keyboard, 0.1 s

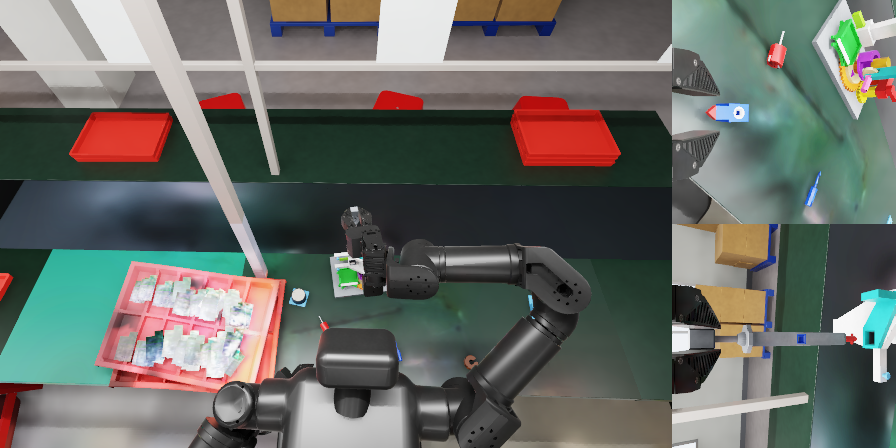R 33 848 567, -11 48 87, -99 0 -13, 20. L -97 1263 233, 52 65 55, 73 -1 -68, 34. Camera 1319, -2 85 53, 100 2 0

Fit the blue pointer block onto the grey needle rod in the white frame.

R> x20 L> d5 f4 w4 x1
